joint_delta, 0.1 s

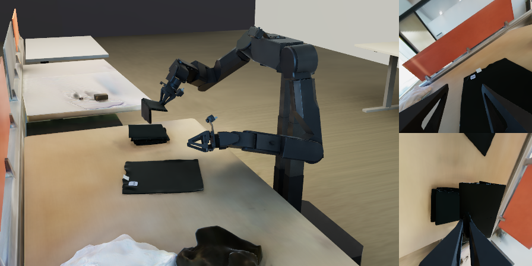R joints -36 44 27 -106 -27 67 74, 448 -257 195, 56 5 -82, 81 14 56, 10. L joints -2 -15 -9 106 -17 -7 -11, 454 182 156, 97 -22 -3, -21 -83 -53, 62. Camera 985 1751 802, -32 -88 -34, -94 34 0

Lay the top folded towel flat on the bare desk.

R394439572557499548463490 L537447457480415483576501
